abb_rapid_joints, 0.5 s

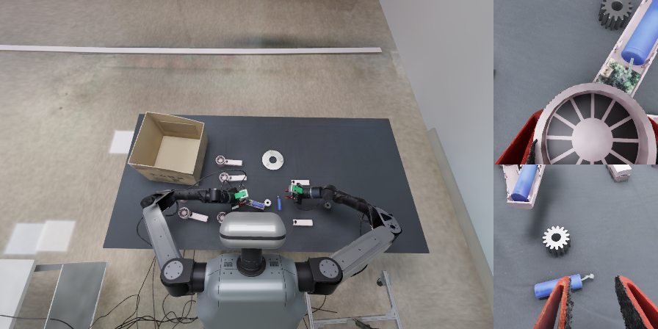R joints 15 114 -63 15 -32 -49, 372 -218 114, 13 76 -64, 98 -19 -2, 33. L joints -16 144 -54 38 57 -18, 350 37 90, 14 -55 -82, -97 -24 0, 57. Camera 73 28 1246, 39 -2 -92, -1 -100 2
T_ROB_R: MoveAbsJ [14.8,113.9,-62.6,15.1,-31.6,-48.6], vmax, fine, tool0;
T_ROB_R: g_MoveTo 33.0;
T_ROB_L: MoveAbsJ [-15.6,144.3,-53.9,37.8,57.0,-17.9], vmax, fine, tool0;
T_ROB_L: g_MoveTo 57.5;

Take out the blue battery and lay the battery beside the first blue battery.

T_ROB_R: MoveAbsJ [12.1,124.7,-40.1,-43.3,-42.0,17.2], vmax, fine, tool0;
T_ROB_R: g_MoveTo 32.5;
T_ROB_L: MoveAbsJ [-15.5,144.3,-53.5,38.0,57.2,-18.1], vmax, fine, tool0;
T_ROB_L: g_MoveTo 16.9;
